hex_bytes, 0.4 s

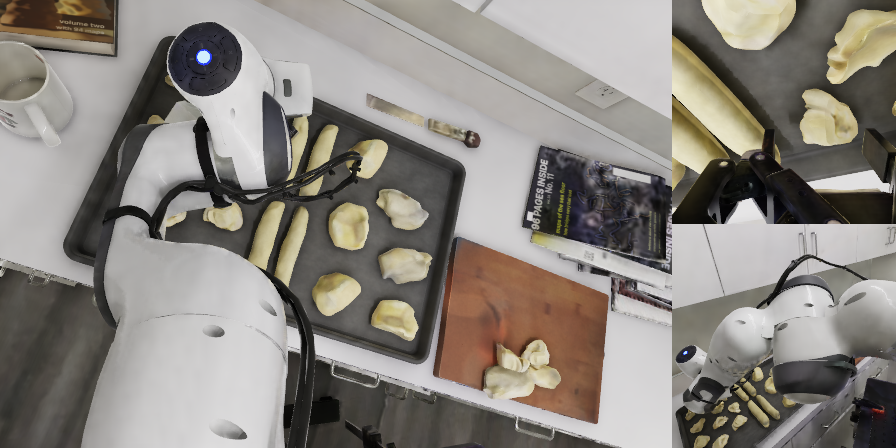R 106 684 337, 31 90 31, -75 4 66, 69. Camera 724, 31 93 21, 95 -32 0

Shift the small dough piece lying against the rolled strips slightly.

7FB80286F7F7805804380
